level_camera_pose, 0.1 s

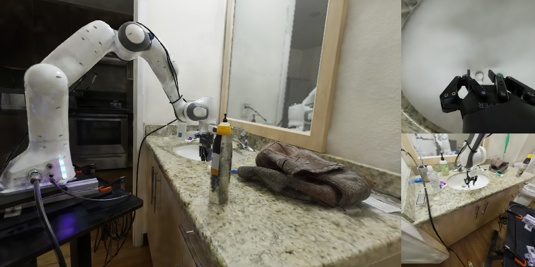R 41 319 978, 0 99 -12, -35 11 93, 59. Camera 242, 1 15 99, 100 -5 0
R510580495500599488465511593059

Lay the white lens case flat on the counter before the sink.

R515578498501600493464507593058
